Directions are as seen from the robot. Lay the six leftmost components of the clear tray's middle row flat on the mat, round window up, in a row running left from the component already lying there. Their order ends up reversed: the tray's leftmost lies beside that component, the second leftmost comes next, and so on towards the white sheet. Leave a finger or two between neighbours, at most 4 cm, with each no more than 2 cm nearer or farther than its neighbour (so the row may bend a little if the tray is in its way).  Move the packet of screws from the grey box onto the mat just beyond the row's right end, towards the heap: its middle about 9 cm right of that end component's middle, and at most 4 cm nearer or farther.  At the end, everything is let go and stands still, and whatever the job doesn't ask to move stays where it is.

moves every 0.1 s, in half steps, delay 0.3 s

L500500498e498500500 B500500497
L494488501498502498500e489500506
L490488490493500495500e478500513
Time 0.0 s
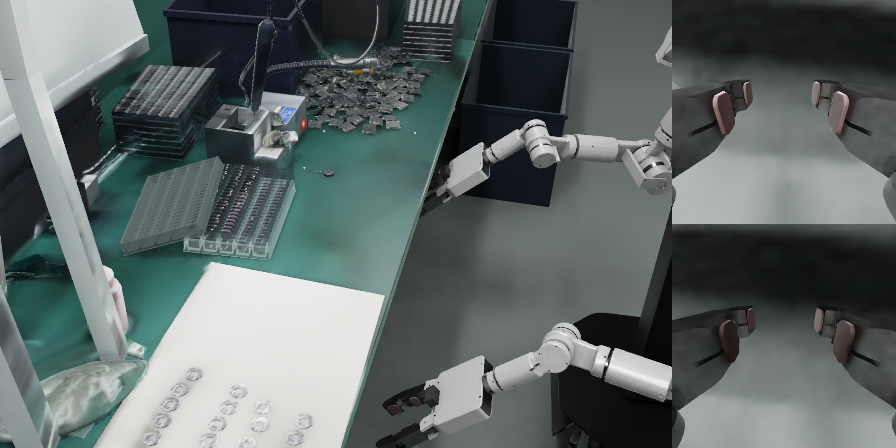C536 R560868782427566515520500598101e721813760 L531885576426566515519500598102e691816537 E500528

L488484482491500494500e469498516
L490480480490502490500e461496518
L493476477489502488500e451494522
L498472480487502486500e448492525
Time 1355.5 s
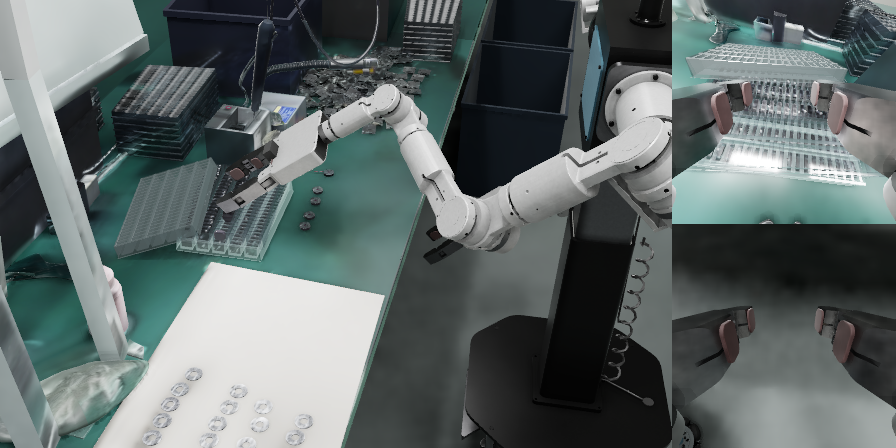C536 R576900771427567515519499598101e710772723 L439774659421559513510491599101e561736574 E500528

L500506500
L500504500
hold
L500504500
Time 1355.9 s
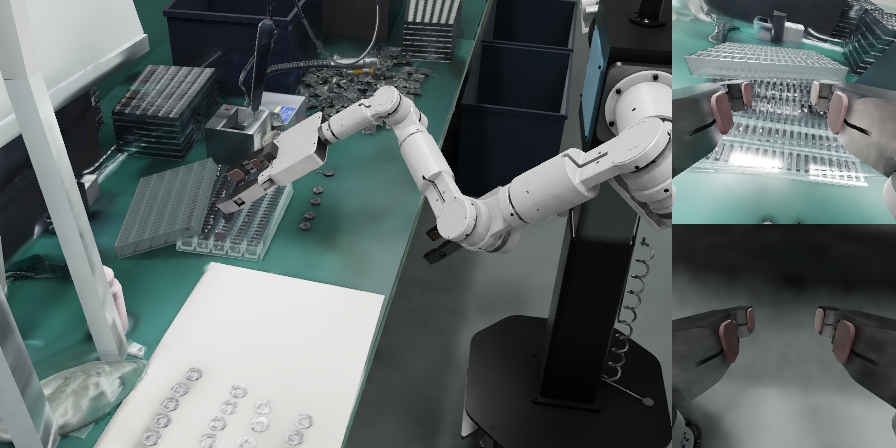C536 R576900771427567515519499598101e710772723 L439774659421559514510491599101e562736574 E500528

L500504500
hold
hold
hold
hold
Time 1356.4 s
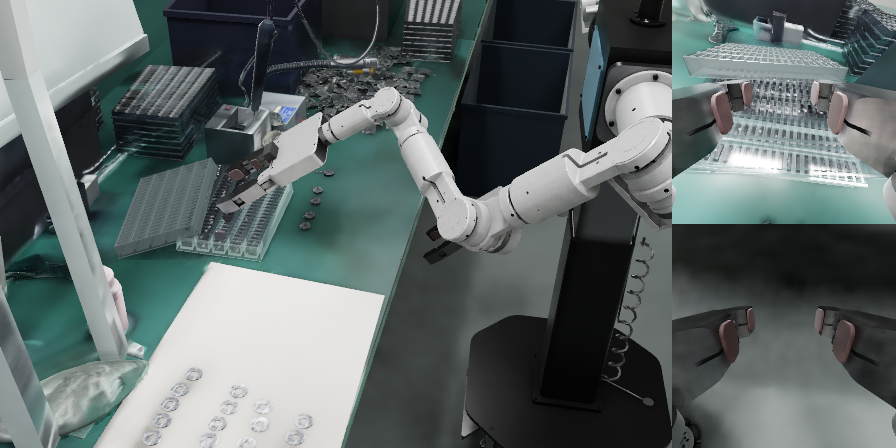C536 R576900771427567515519499598101e710772723 L439774659420559514511491599101e562736574 E500528

L500504500500500498500
L498504500499500496500
L496502501499500494500
L496502501499500494500
L496500501499500494500
L498500500499500494500
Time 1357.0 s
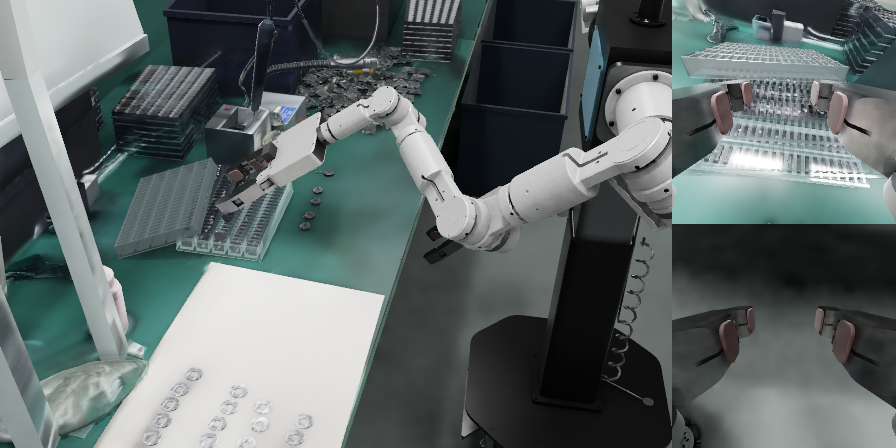C536 R576900771427567515519499598101e710772723 L438775659422561514511492599101e561734575 E500528

L496500501501500494500
hold
L498500500
L498502500e494488499
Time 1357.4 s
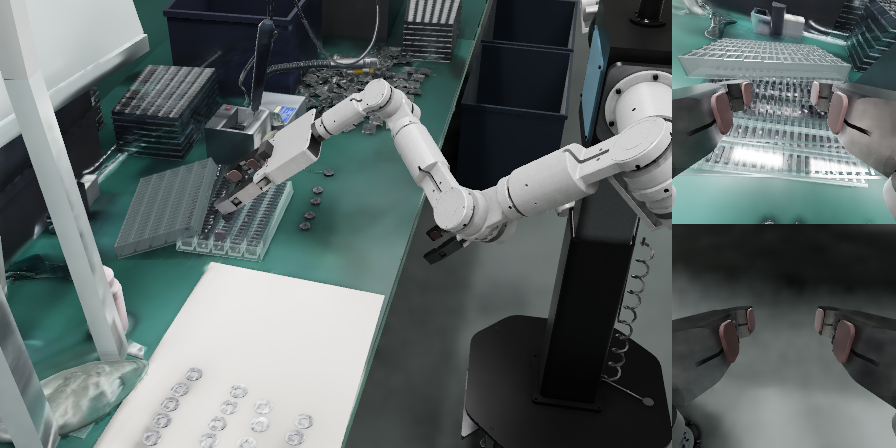C536 R576900771427567515519499598101e710772723 L438775659425564513511492599101e560732576 E500528

L498502500e492486500
L498502498
hold
hold
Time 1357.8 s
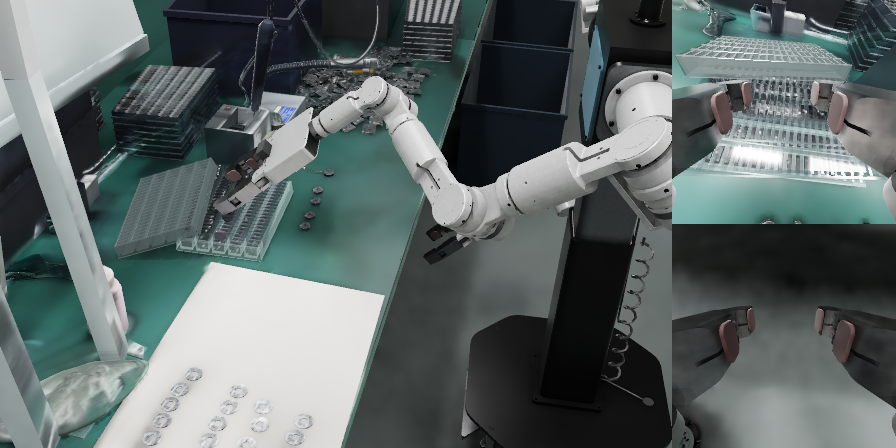C536 R576900771427567515519499598101e710772723 L437775660425565513511492599101e559730576 E500528

L502500500
L504500499
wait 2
L498502500
L496502501
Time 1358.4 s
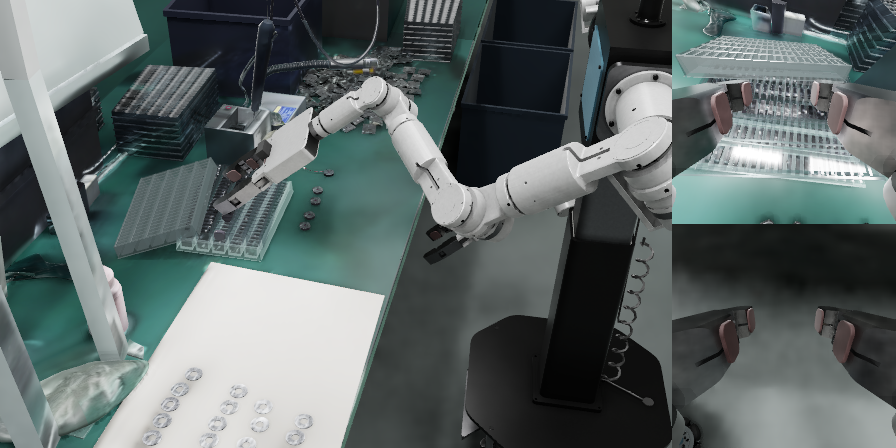C536 R576900771427567515519499598101e710772723 L438775660425565514511492599101e559730576 E500528

hold
hold
hold
hold
hold
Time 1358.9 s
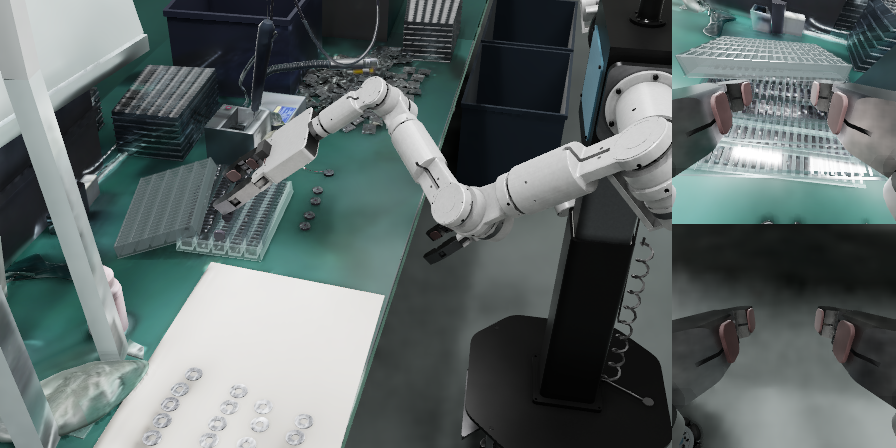C536 R576900771427567515519499598101e710772723 L437775660425565513511492599101e558728577 E500528

hold
L502502500498500492500
L504500501497500486500
L501494504498500492500
hold
L498500500
L498504500
hold
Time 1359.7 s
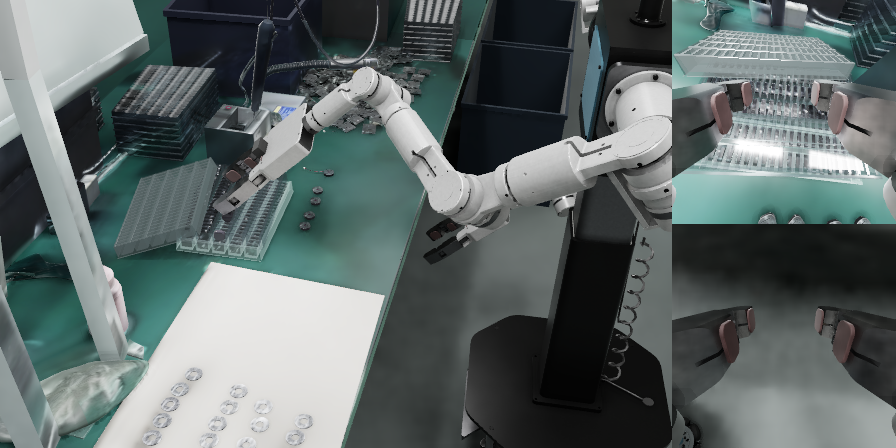C536 R576900771427567515519499598101e710772723 L437775659429569512510493599101e557724579 E500528

hold
L502500500499500496500
L502498500498500492500
Le490476502
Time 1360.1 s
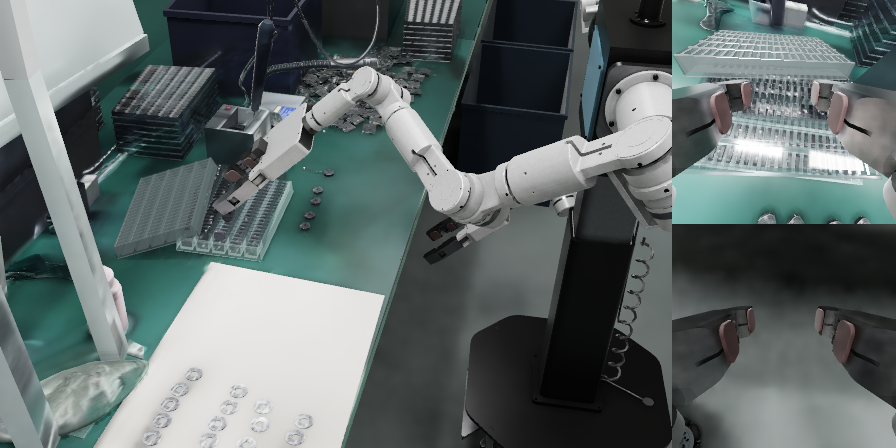C536 R576900771427567515519499598101e710772723 L437775660429569512510493599101e557723579 E500528

Le493490495
L498500498
L498502500
hold
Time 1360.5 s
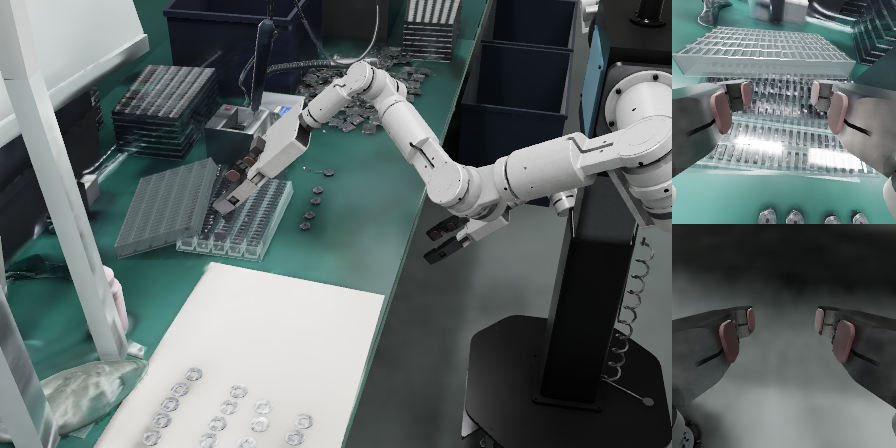C536 R576900771427567515519499598101e710772723 L437775660431572512510493599101e556720580 E500528

hold
hold
hold
hold
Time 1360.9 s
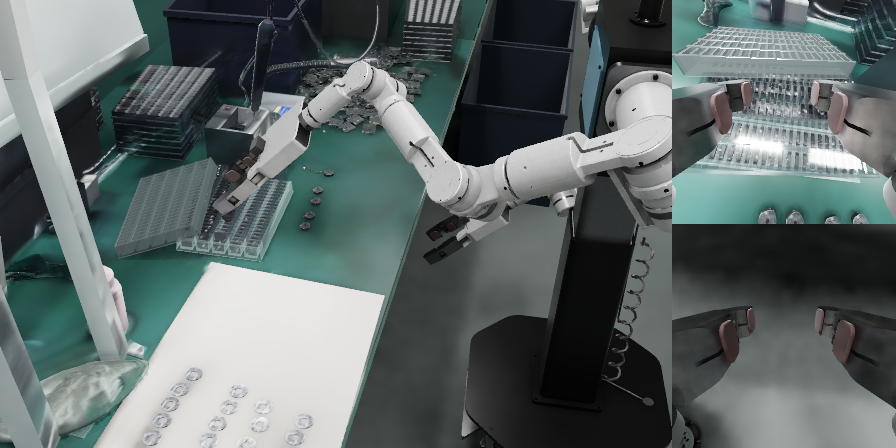C536 R576900771427567515519499598101e710772723 L437775660431572512510493599101e556720580 E500528

hold
L500500498
L502498498
L498496500
L492492502
L490488502
L490486502
L492486502
L492486502
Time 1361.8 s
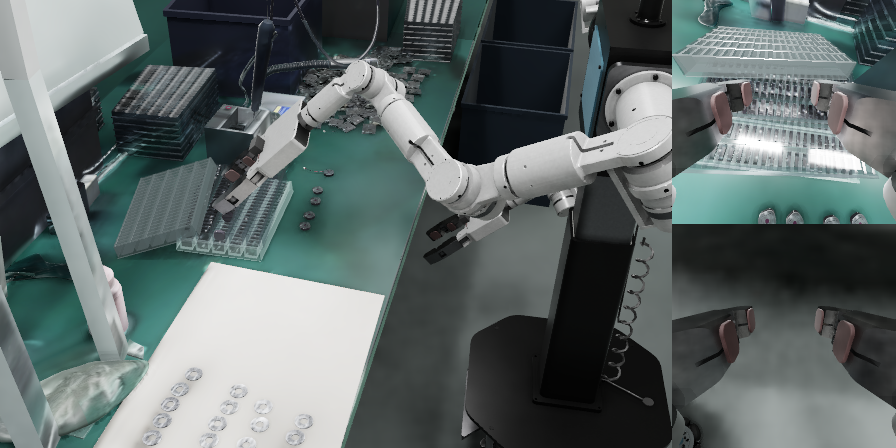C536 R576900771427567515519499598101e710772723 L437775660432572512510493599101e556719581 E500528

L500486492500502512493
L511486482500502522492
L515498481500504518500
L515498483500506520492
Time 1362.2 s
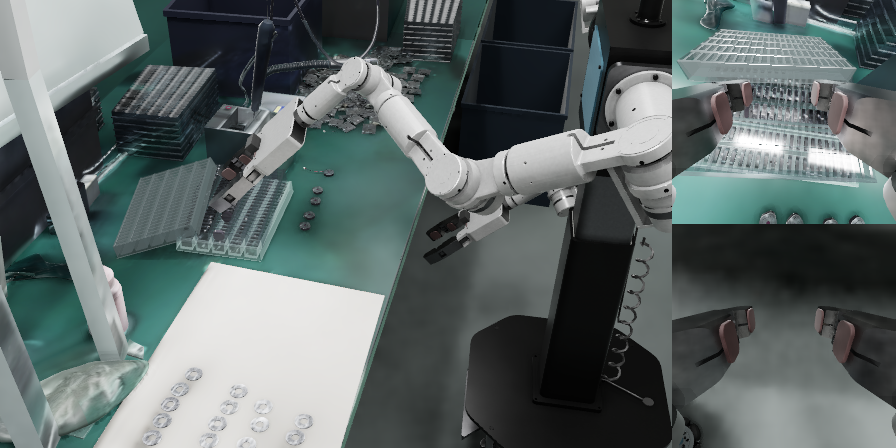C536 R576900771427567515520499598101e710772723 L434771660429569512511493599093e556720579 E500528

L511496475499504525494
L513500481498504519500
L508510480500502518488e542572477
L506504478500502522487e555584479
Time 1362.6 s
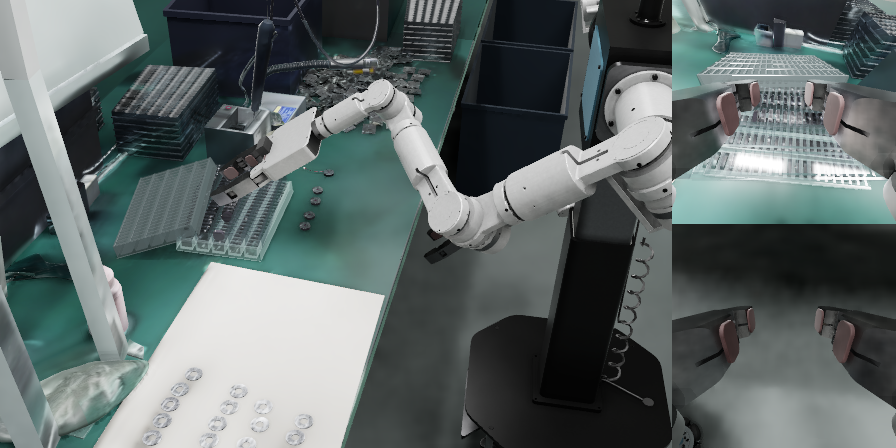C536 R577900771427567515520499598101e710772723 L437770655419556514514496599082e559735569 E500528

L511512482500502518500
L507514484499502516485
L503510483499502516486e546552485
L501506484499500516500e554554493
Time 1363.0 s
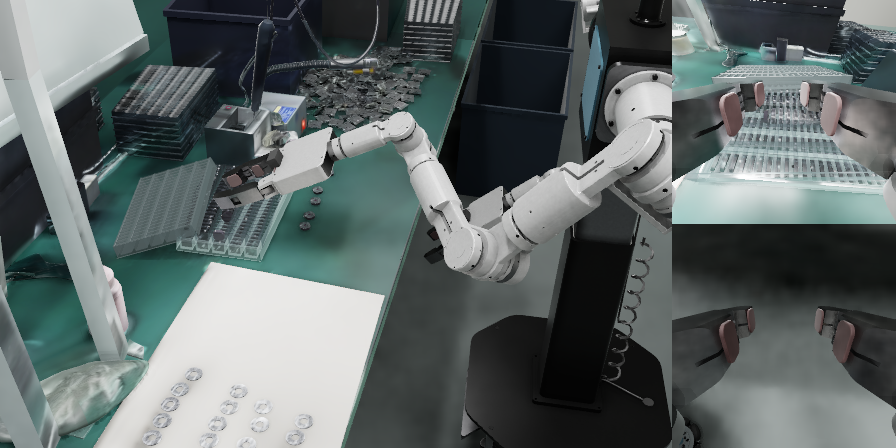C536 R577900771427567515520499598101e710772723 L438771651411543515516498599066e566749562 E500528

L504514487500500512500
L503508493499500506500
L500506492500500508487e533526500
L500502492500502512486e542534496
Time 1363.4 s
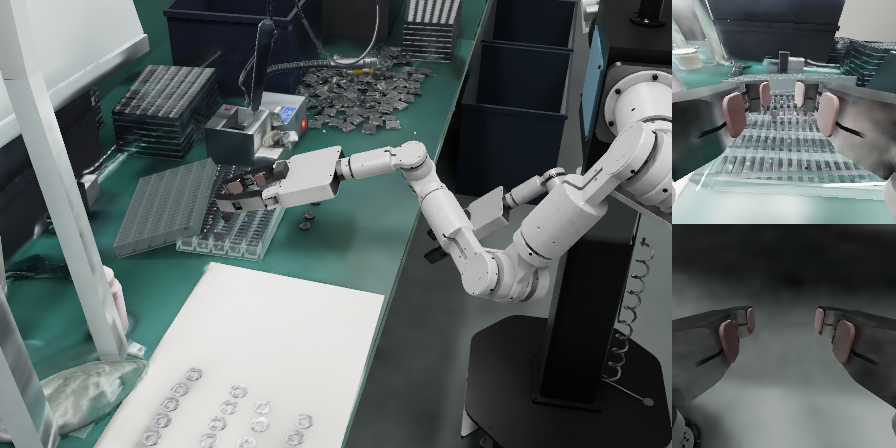C536 R576900771427567515520499598101e710772723 L439771649407532517518500598052e574758558 E500528

L502512487500500510500
L500508490500500510500
L500504492498500513500
L500506492500500508500e526518497
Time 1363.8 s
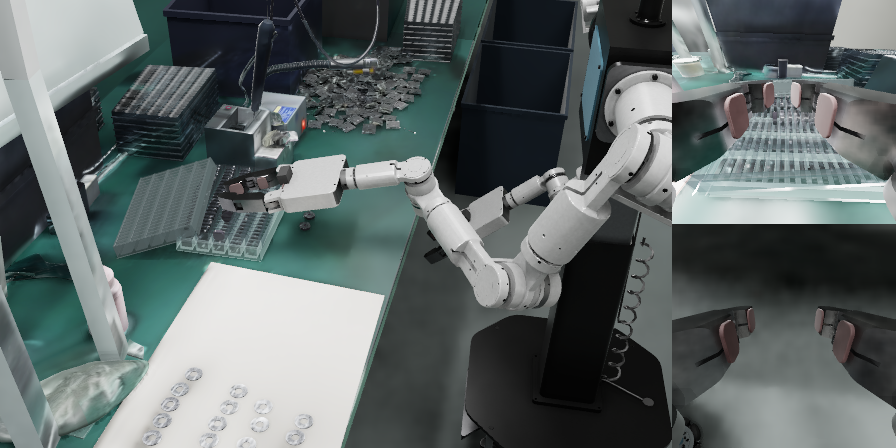C536 R577900771427567515520499598101e710772723 L438771647404523517518501598034e580763556 E500528

L499506496498500502496e525516505
L499508496500500500495
L500506498
L500504498
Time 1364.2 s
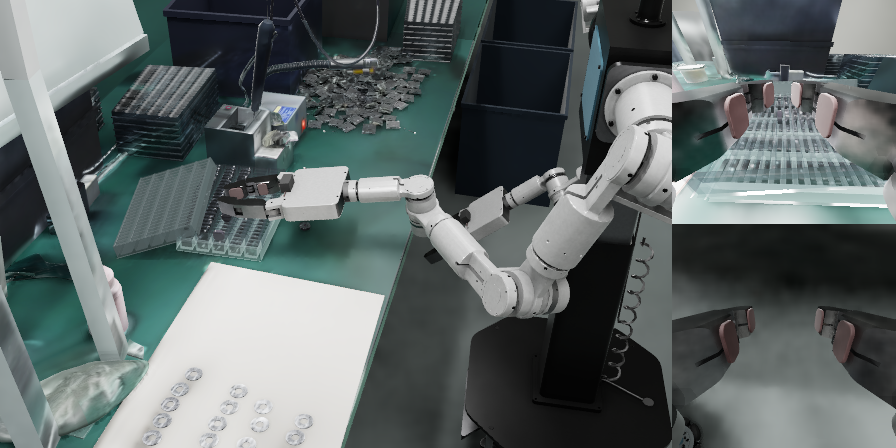C536 R577900771427567515520499598101e710772723 L438772645403519517517502598033e583766555 E500528

L500504498498500502506
L500504498e511506504
L500504498e511506506
L500506498
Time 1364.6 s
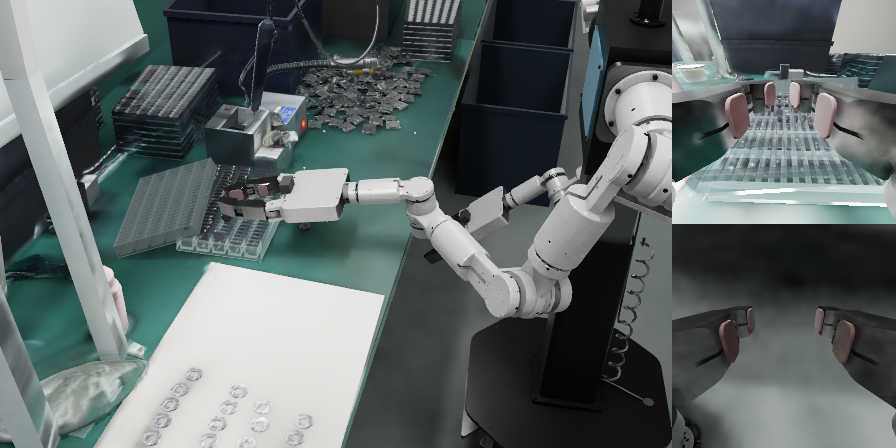C536 R577900771427567515520499598101e710772723 L438773646403518517518502598031e585766555 E500528

L500506500500500500505
L500504498500500500505
L500504498
hold
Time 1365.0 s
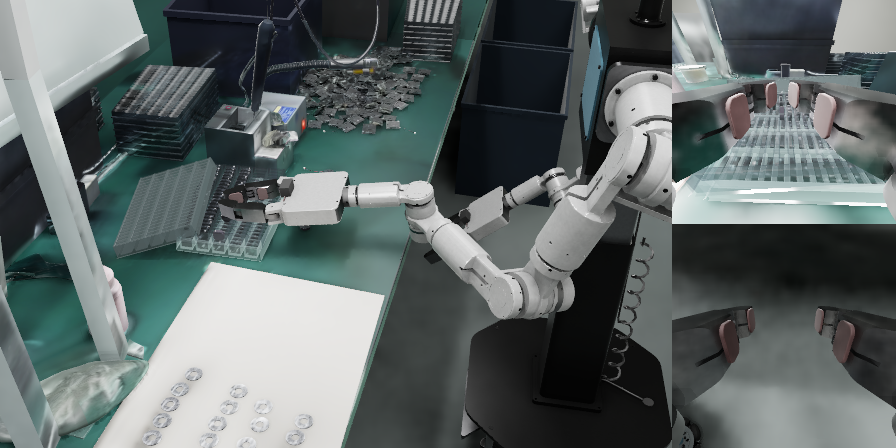C536 R577900771427567515520499598101e710772723 L438774645403518517518503598033e586767555 E500528

hold
hold
L500498500500500500505
hold
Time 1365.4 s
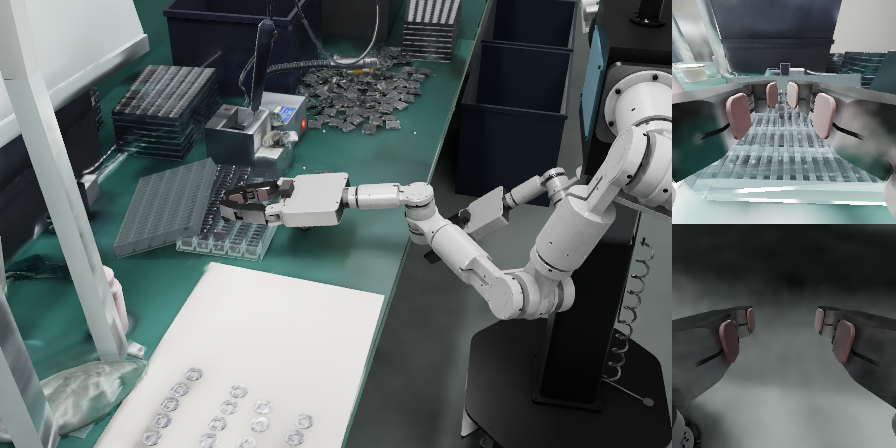C536 R577900771427567515520499598101e710772723 L438775645403518517518502598025e586767555 E500528

hold
hold
hold
L500500500500500500505
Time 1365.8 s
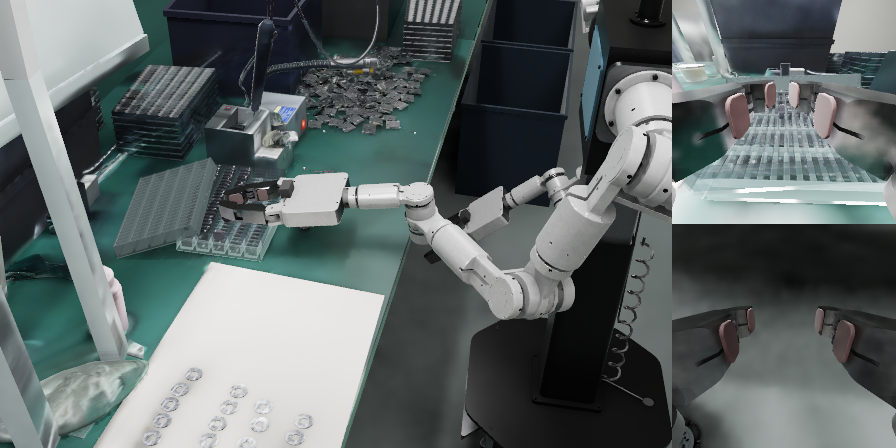C536 R577900771427567515520499598101e710772723 L438775645403518517518502598025e586767555 E500528

hold
hold
hold
hold
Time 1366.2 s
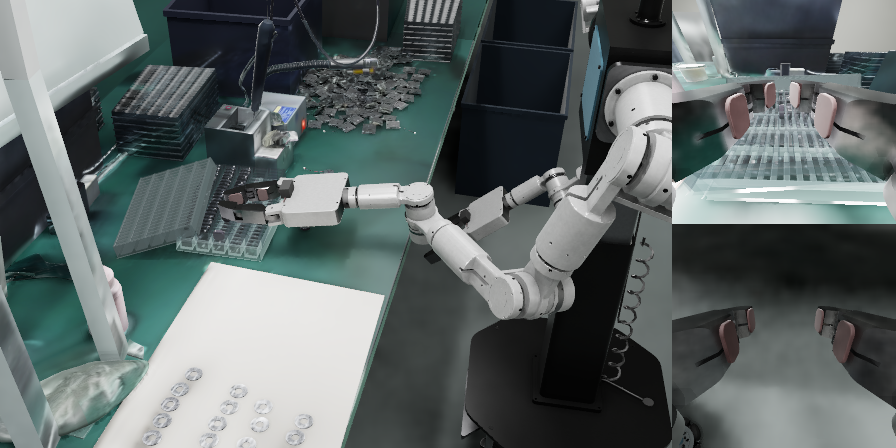C536 R577900771427567515520499598101e710772723 L438775645403518517518502598032e586767555 E500528

L500500500500500500506
L500500500500500500505
hold
hold
